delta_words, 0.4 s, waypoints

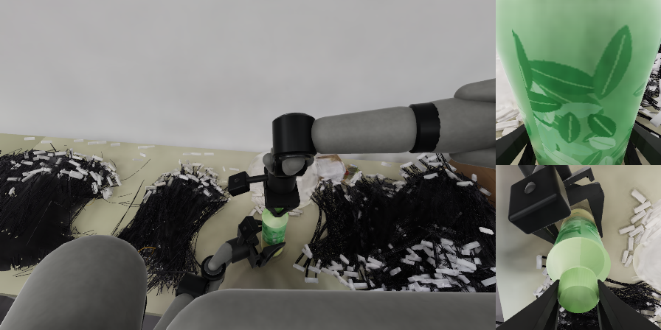R 69 482 321, 0 100 -1, -2 1 100, 30. L 75 614 323, 90 11 42, 42 0 -91, 64. Base. Camera 687, 0 72 69, 100 0 0

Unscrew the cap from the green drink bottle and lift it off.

R right 2 up 6 away 1 ccw 45 close 30 L right 1 up 2 near 1 cw 1 close 42 B500500500
